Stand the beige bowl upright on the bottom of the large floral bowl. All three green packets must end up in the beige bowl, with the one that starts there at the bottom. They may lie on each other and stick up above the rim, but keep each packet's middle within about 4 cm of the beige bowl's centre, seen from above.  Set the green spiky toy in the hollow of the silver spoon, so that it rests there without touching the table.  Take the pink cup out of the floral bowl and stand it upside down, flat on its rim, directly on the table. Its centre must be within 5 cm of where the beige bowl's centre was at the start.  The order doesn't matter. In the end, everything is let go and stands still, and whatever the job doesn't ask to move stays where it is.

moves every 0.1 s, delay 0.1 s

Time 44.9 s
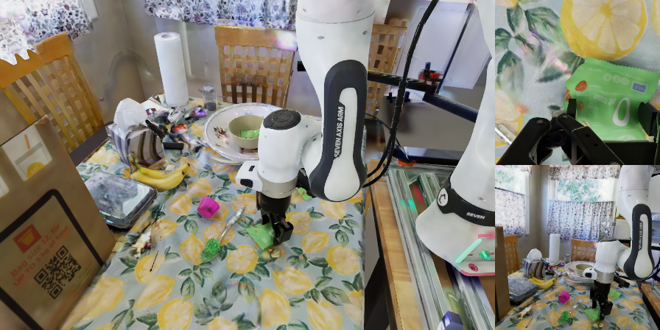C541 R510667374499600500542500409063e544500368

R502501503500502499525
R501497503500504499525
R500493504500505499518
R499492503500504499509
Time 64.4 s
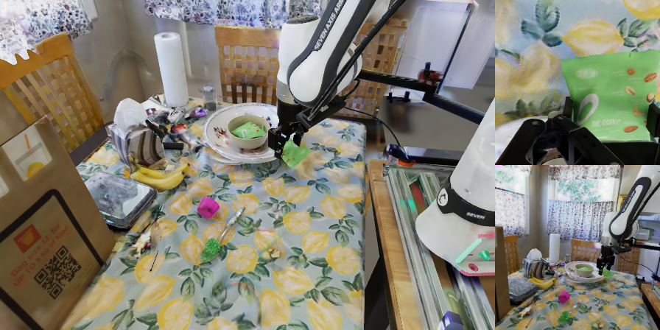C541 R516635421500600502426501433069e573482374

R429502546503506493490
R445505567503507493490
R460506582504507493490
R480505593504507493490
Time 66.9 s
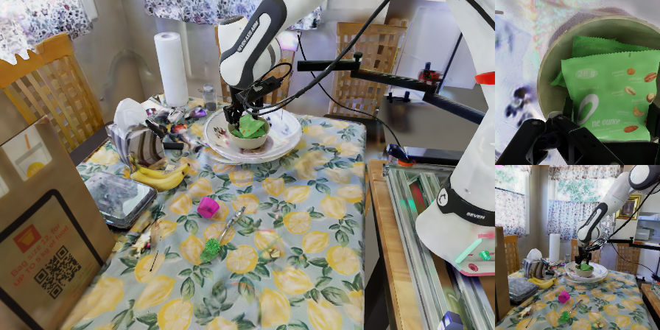C541 R494649473511599508421514441069e550512398

R500498498
R501498498
R501498499
R501498499
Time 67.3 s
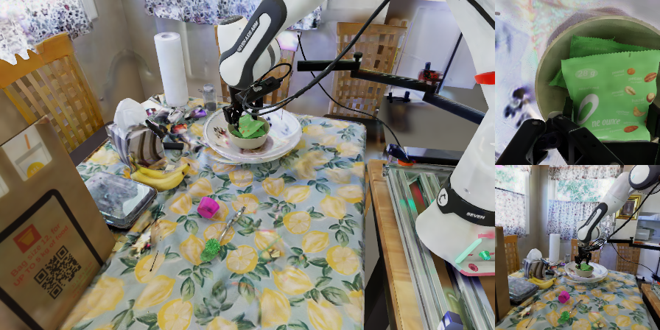C541 R494649473510599508420513441069e550512398

R501498499
R501498499
R502498498
R502499498
R502499498500500499519
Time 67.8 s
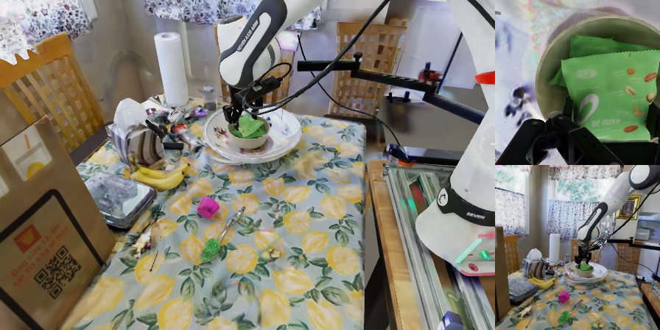C541 R494648473510599508420513441069e551512398

R502500498500500500519
R501500499500500500519
R501500499500500500512
R501489499
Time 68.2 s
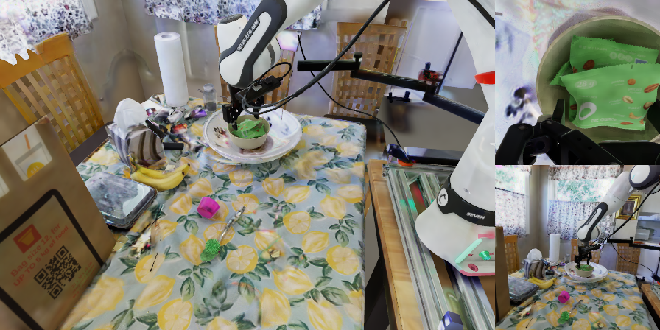C541 R494648473511599508420514441086e551511398

R501477499
R490463493503504501489
R479453486505507501489
R457464472512515502492
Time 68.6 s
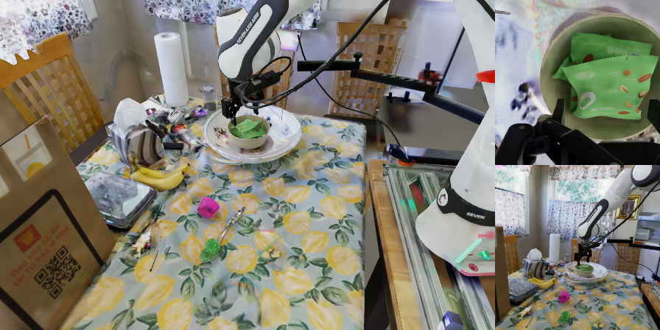C541 R492642473510599509419514443080e551509395

R439480460517521503500
R429496450522526504500
R425506447524528505500
R437510444526529506500
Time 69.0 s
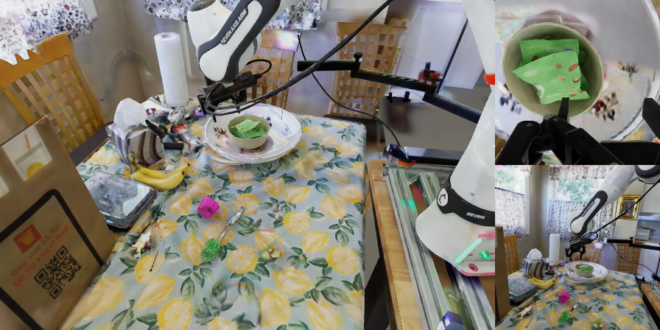C541 R476633460511597522408518465076e546505383

R449511444528530507500
R470511440529531507500
R488510433529531507500
R507507428528530506500
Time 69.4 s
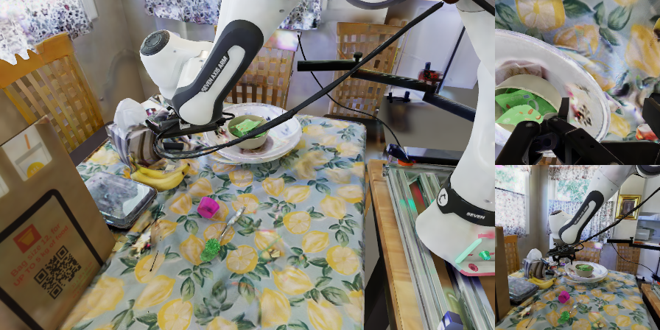C541 R463635437516589542401517502076e537508362

R519504425527529506500
R518505425524525506500
R513506426522522506500
R499510432515513504500
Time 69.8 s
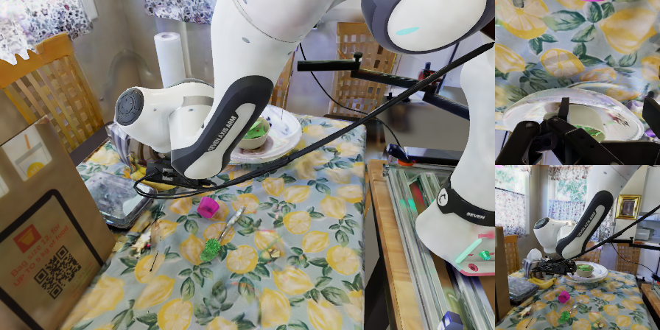C541 R470638408528577558407506537076e535510337

R487515437509507503500
R479517448505503502500
R474518455502502502500
R475516466
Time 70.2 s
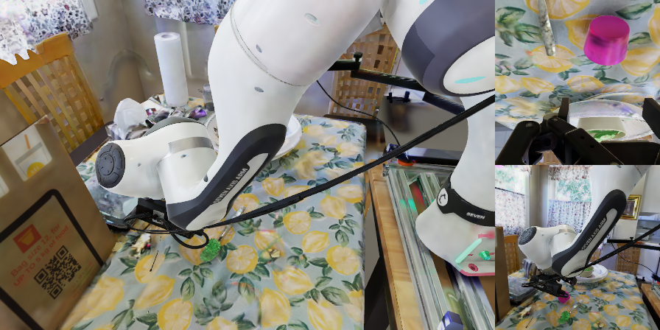C541 R470641391530573562409501542076e537513327

R477515474
R482512485
R485509491
R488508494
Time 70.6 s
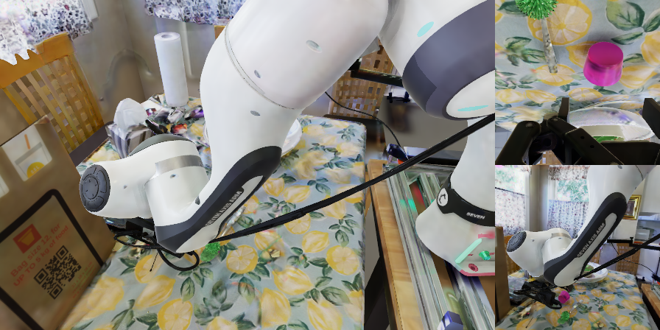C541 R467643384529572563410500543076e536516324

R489507494
R489507494
R489507494
R490506496
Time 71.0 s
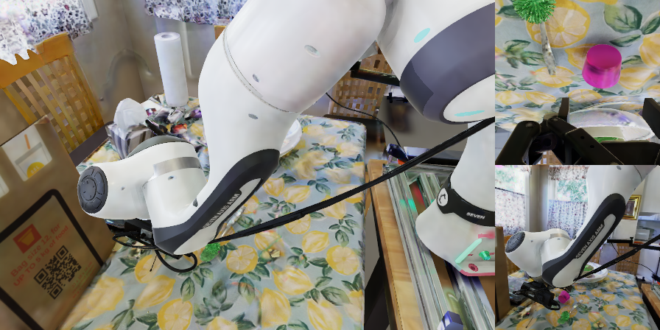C541 R466644384530572562410499543076e535517324

R493504498
R496502500
hold
hold
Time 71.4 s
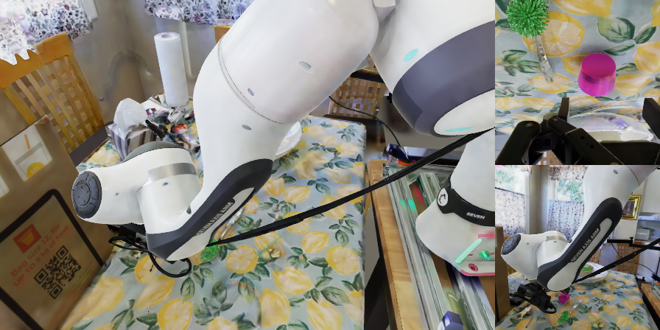C541 R464645382529573562410499544076e534520323

R501498501
R501498501
R501498500
R501499500
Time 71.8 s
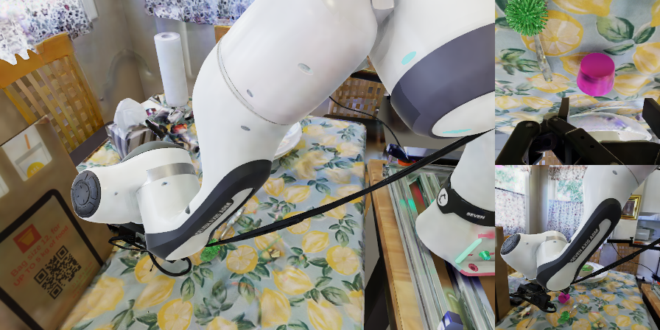C541 R463645383529573562410500543076e534520323

R502499499
R502499499
R502499499
R502499499
R504510503
R506520507
R507532512
R506542516
R505543518
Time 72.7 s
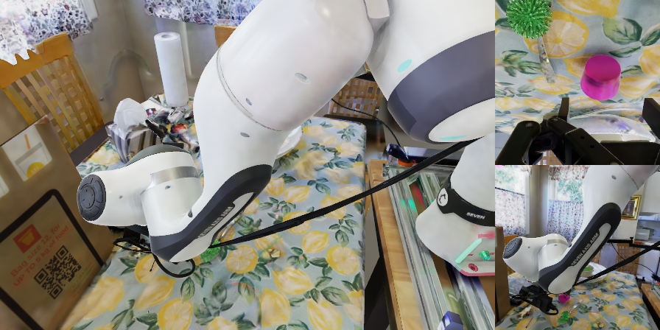C541 R466649384530572562410501543076e533522323

R505539519
R503532516
R501526513
R499518508
